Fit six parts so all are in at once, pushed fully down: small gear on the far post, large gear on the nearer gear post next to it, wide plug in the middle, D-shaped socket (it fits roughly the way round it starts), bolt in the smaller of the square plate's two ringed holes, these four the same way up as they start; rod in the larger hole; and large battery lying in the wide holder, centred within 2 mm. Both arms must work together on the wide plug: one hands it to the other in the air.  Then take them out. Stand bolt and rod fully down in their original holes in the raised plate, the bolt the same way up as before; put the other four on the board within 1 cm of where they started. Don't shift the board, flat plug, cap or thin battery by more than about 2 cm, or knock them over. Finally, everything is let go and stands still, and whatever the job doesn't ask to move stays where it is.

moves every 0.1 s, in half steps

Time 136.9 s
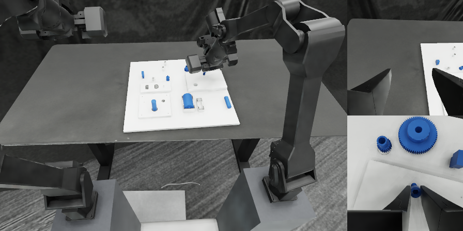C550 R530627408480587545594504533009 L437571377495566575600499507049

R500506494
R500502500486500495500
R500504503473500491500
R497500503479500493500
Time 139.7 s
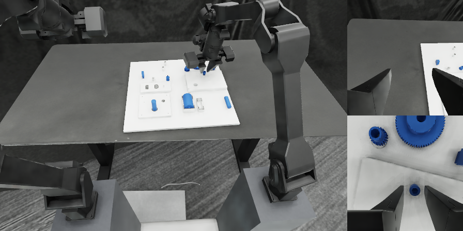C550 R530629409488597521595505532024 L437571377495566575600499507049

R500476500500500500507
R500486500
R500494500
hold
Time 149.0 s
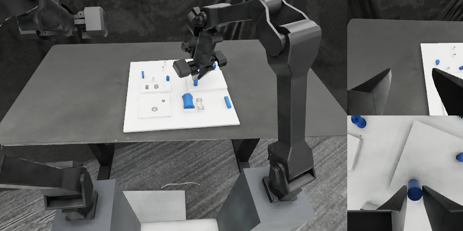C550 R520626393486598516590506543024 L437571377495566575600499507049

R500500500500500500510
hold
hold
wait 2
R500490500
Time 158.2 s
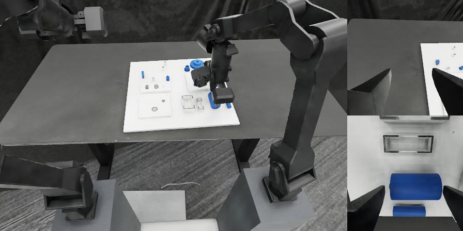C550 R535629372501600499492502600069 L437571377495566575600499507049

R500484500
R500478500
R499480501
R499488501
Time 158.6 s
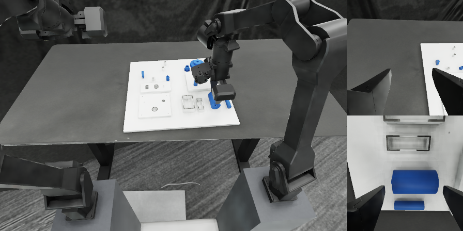C550 R535626371501600498492502600069 L437571377495566575600499507049

R500496500
hold
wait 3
R501496501501502501500
R503486508506510503500
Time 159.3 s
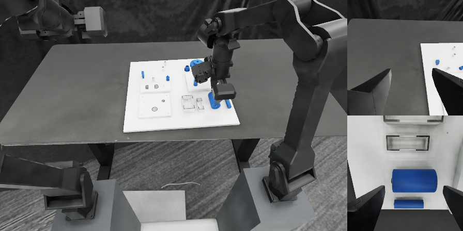C550 R535625371501600499492501600069 L437571377495566575600499507049

R507474515511522505500
R512462522517534511500
R518450528523544514500
R523440531526552516500
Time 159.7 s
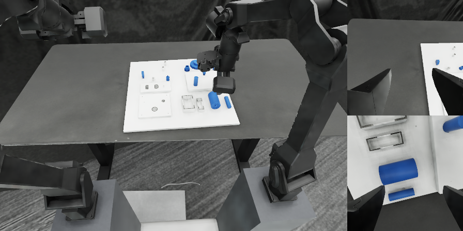C550 R538618375496599510513491599069 L437571377495566575600499507049

R526428530527558521500
R530420529530562523500
R535414527532564528500
R540410522533564532500
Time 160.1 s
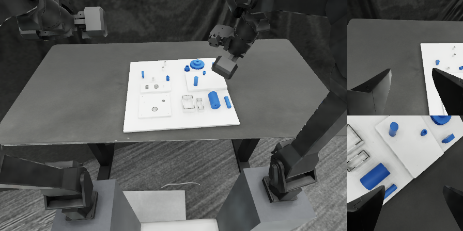C550 R544601382490593537560476576069 L437571377495566575600499507049

R541408517533564535500
R543408510532560536500
R541410503532556536500
R540416499529550536500
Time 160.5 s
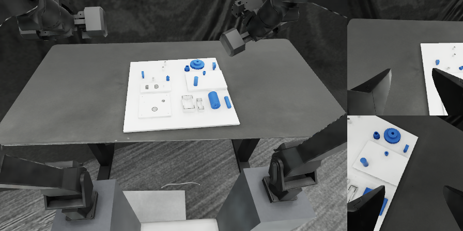C550 R553583384490579560590481539069 L437571377495566575600499507049

R535422495528544535500
R531434494523538531500
R525446491520530525500
R518460492515522519500
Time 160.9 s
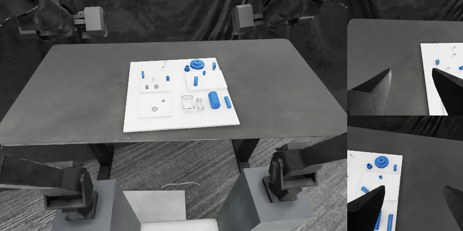C550 R558571383493567574599496513069 L437571377495566575600499507049

R511476494510512512500
R506490497504504504500
hold
hold
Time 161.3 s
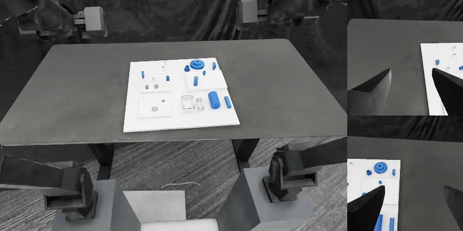C550 R559569383494564576600498510069 L437571377495566575600499507049

hold
hold
hold
hold
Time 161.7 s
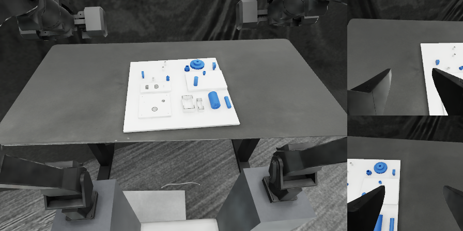C550 R559569383494564576600498510069 L437571377495566575600499507049

hold
hold
hold
hold
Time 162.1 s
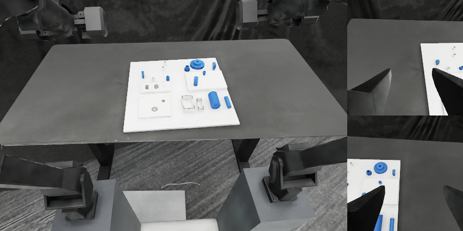C550 R559569383494564576600498510069 L437571377495566575600499507049

hold
hold
hold
hold
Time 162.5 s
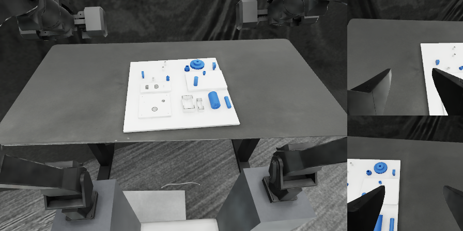C550 R559569383494564576600498510069 L437571377495566575600499507049

done
